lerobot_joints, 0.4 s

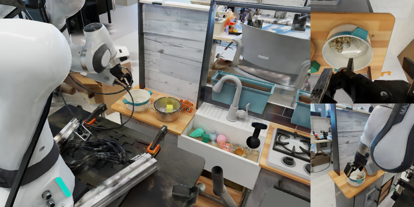R joints 38 46 -11 -124 16 191 13, 564 228 106, 38 2 -93, -5 100 0, 88. Camera -134 -390 663, 69 43 -58, 52 -85 -1
{"j1.pos": 37.5, "j2.pos": 46.2, "j3.pos": -10.5, "j4.pos": -124.2, "j5.pos": 15.7, "j6.pos": 190.7, "j7.pos": 12.6, "grip.pos": 99}

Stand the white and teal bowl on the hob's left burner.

{"j1.pos": 37.6, "j2.pos": 46.4, "j3.pos": -10.9, "j4.pos": -123.7, "j5.pos": 15.8, "j6.pos": 191.0, "j7.pos": 12.8, "grip.pos": 99}
